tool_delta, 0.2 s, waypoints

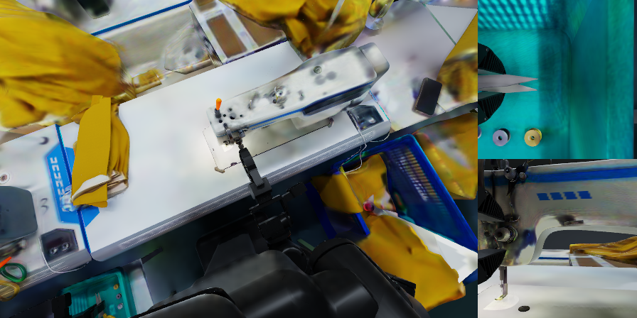R 14 579 141, -40 0 92, 0 100 0, 33. L -620 964 -465, -1 100 0, 94 1 35, 20. Camera 699, 0 98 21, 100 0 0

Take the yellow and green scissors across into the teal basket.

R501499509501499498499 L498502506500500499480
